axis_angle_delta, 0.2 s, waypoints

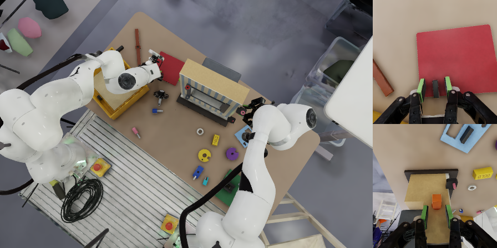R 684 -192 160, -8 52 -85, -99 -16 0, 32. L 629 292 19, 49 8 -87, 16 -99 0, 36. Camera 361 -111 1267, 11 8 -99, 59 -81 0

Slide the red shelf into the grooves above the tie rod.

right position: 0.0 0.0 0.0
left position: -0.1 0.1 -0.2; gripper: 0.0
